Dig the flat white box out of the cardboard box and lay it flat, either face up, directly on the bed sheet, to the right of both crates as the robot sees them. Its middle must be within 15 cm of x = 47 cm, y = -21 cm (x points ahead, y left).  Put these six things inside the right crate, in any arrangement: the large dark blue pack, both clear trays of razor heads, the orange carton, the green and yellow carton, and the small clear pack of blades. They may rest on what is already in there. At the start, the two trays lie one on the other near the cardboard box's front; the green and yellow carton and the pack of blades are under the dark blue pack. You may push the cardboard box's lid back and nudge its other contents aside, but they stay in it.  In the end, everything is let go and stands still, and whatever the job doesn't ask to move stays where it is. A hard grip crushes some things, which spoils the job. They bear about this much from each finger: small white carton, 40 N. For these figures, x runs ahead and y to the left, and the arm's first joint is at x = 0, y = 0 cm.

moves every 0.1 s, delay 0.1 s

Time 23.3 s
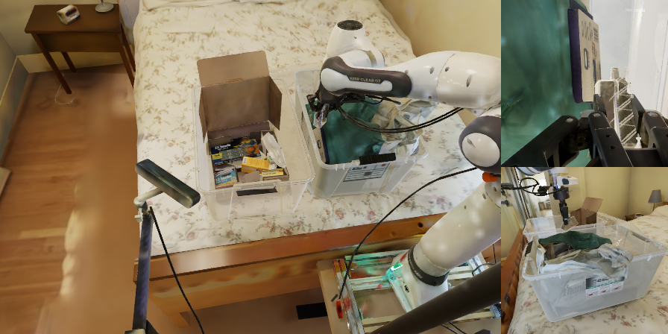C555 R562716456496600499401496490025e626618359

R508538491
R504530493
R502526495
R501522496
R501519497
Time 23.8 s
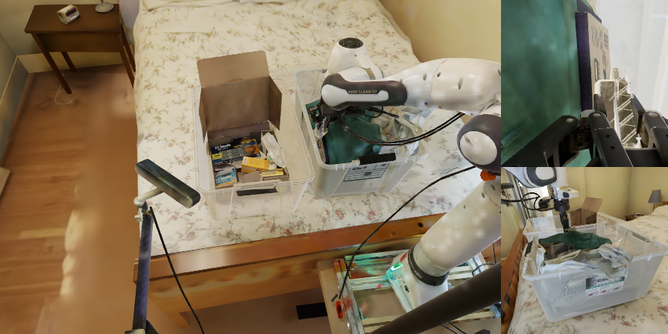C555 R565728455496600499401495490025e626619360

R501517497
R501515497
R501513496
R500512496
R500512496
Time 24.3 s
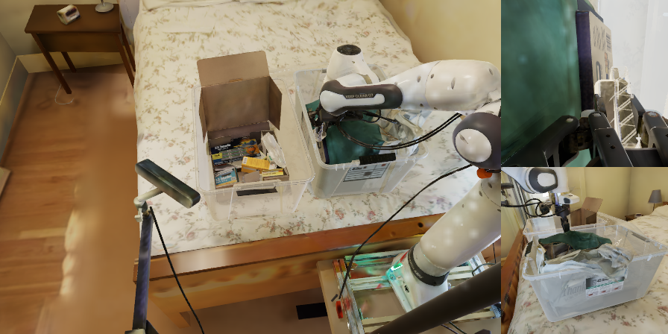C555 R565733455495600499401495490025e625619362

R500511496
R500509496
R500506496
R500504496500500501514
R500503496500500501512
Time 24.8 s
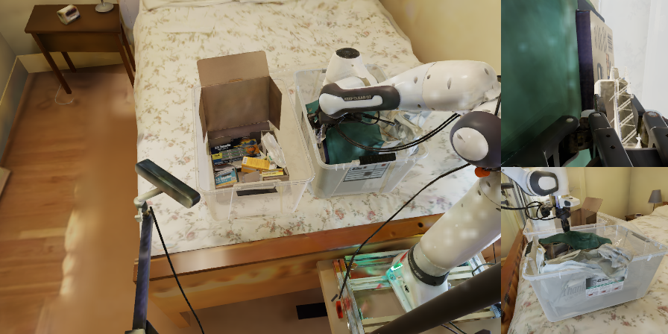C555 R565735455495600499401495490025e624620363

R501503496500500501512
R502502496
R502501496
R501500497
R501499498
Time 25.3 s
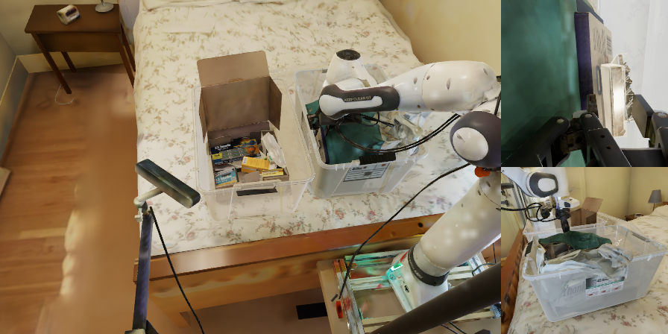C555 R565737455495600499401495490037e624620363

R501498498
R501497498
R501498499
hold
hold
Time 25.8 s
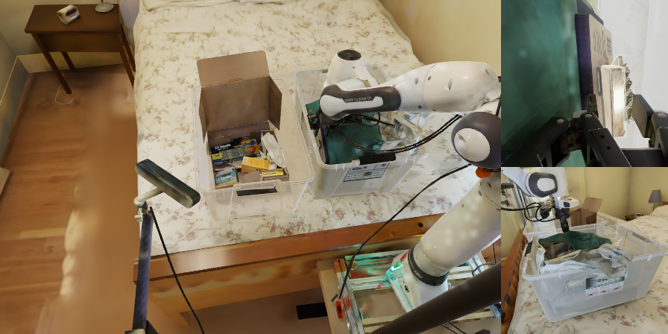C555 R565736454494600499401494490037e625619362

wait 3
R500485500
R500470500
R500448500500499499500
R500430499
R485433497500491499536
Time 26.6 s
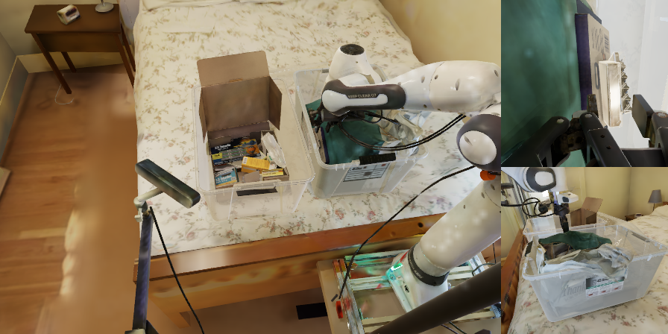C555 R565728454494600500401494489037e626618359

R471444496501484498536
R460466495502479497533
R453484495502477496523
R464496499502482496514
R464500503502482495505
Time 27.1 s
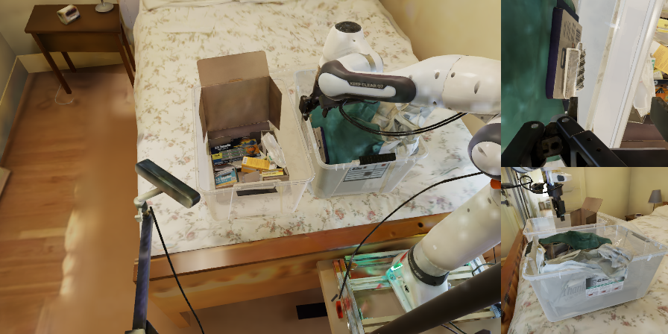C555 R553710450492600502405493469070e627617355

R463500505502480495500
R469499507502483495500
R465499505502482495500
R461499505503480495500
R468500505502484496500
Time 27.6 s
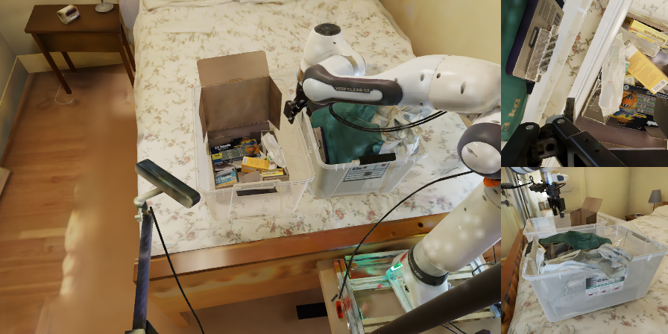C555 R540710448493600504415496448072e623619358

R464504505502482496500
R462508505503480495500
R469508506503484495500
R467515506503483496500
R465521506503482496500
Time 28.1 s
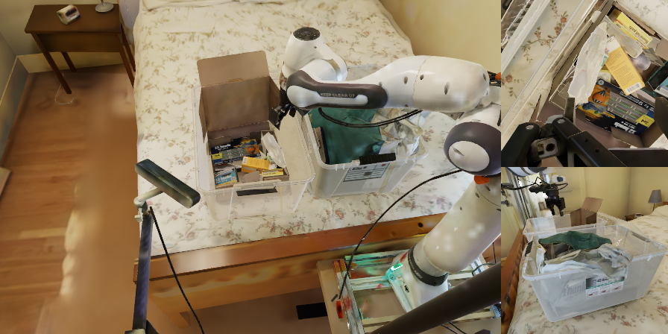C555 R527711446493600505429499429072e617621362

R469521508503484497500
R469528508503484497500
R469534509503484498500
R469538509503483498500
R470543508503484498500
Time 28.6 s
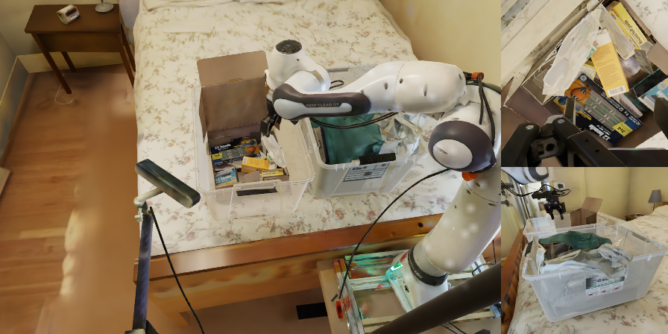C555 R518720444494600506446502416072e611625366

R472544508503485498500
R475541508503487498500
R481530509503490499500
R483524509502492499500
R485520509502493499500
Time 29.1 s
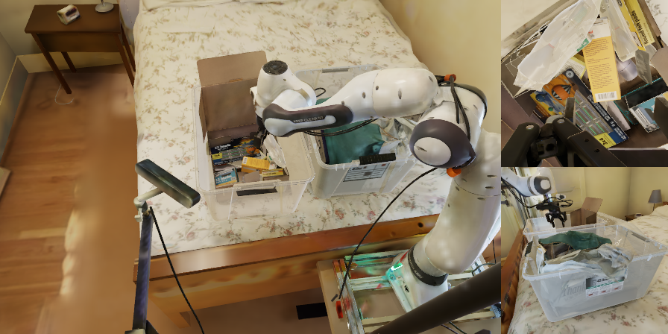C555 R511735443494600506461504408072e605629372

R485518509502493499500
R486517508502494499500
R487515508502495499500
R489511508502497499500
R489509509502497499500
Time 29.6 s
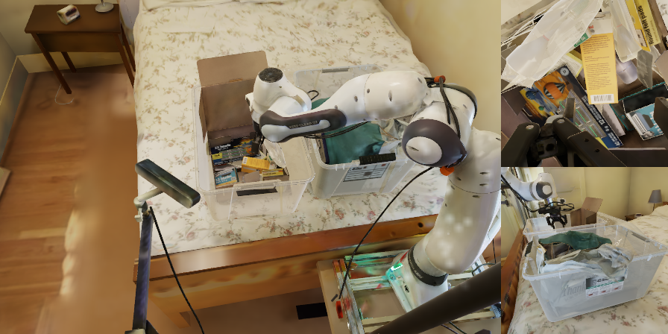C555 R508741443494600507467504406072e602632374

R490509509502497500500
R489510508502497500500
R490512508502497499500
R490511508502497499500
R491508508
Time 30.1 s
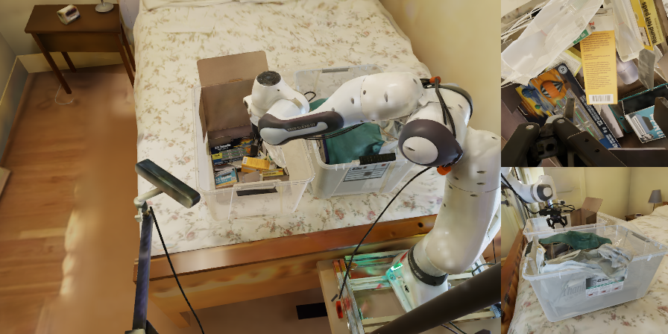C555 R507743443494600507470505405072e601633375

R492505508
R493503508
R493502508
R493502508
R494503507
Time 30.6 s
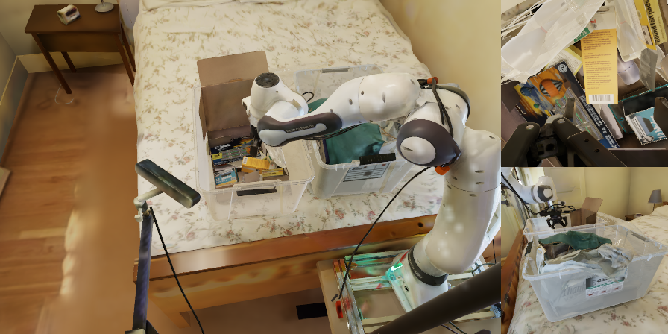C555 R506744444494600508472506404072e600634375

R496503505
R498502503
hold
hold
R502499500
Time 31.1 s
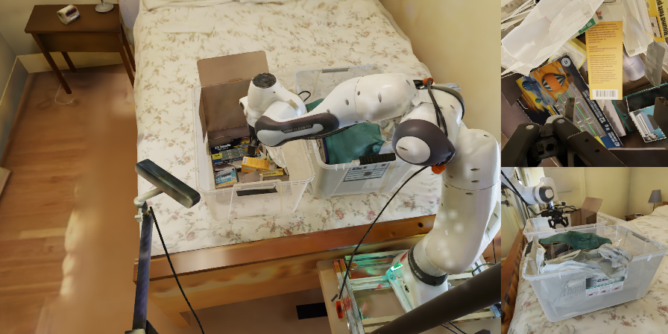C555 R504745446494599509473507404072e599635377

R502499499
R502499498
R502499498
R502499498
R503499499
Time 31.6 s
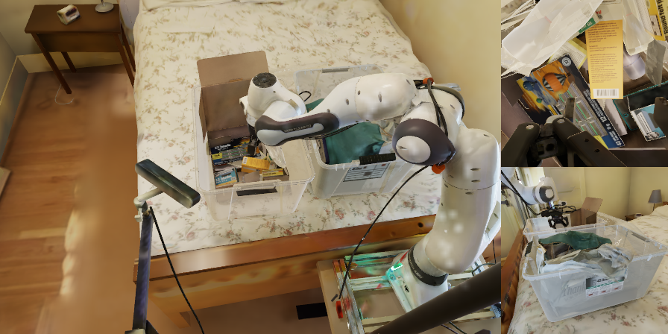C555 R504745446494599509472507404072e599636377

R503499499
R502499499
R502499499
R502499499
R503512500495498500494
R505526501489495499494
R505540502484493500500
R501550505480492501500
